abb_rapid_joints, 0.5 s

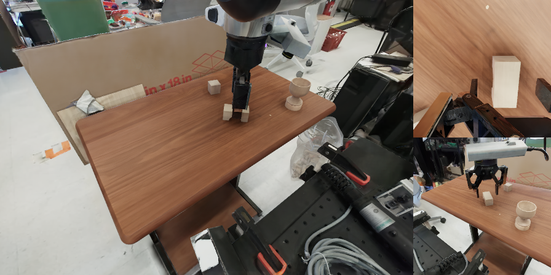R joints 3 23 -3 -128 1 152 -50, 543 -5 35, 0 0 -100, -75 66 0, 71. Camera 256 276 321, 59 -40 -70, -55 -83 1
MoveAbsJ [2.9,22.8,-3.4,-128.4,0.9,152.0,-50.0], vmax, fine, tool0;
g_MoveTo 71.1;

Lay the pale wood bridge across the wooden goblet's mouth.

MoveAbsJ [2.7,25.0,-3.2,-127.8,1.3,153.6,-50.3], vmax, fine, tool0;
g_MoveTo 71.8;
